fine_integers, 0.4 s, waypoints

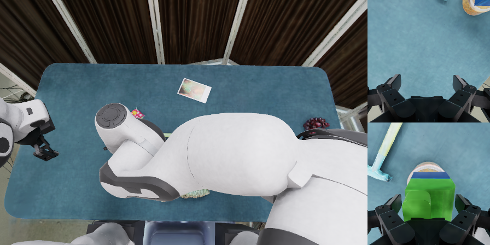R 297 201 107, -9 11 -99, -81 -58 1, 84. L 311 441 192, 0 0 -100, -81 -58 0, 85. Camera 153 -2 864, 36 1 -93, 6 -100 1
29679,20146,10747,-27408,14034,1971,8444,31131,44060,19203,27899,-14388,6,8466

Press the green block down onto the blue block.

29639,19847,12001,-27447,14005,1750,8454,31124,44069,19208,27900,-14390,9,8454
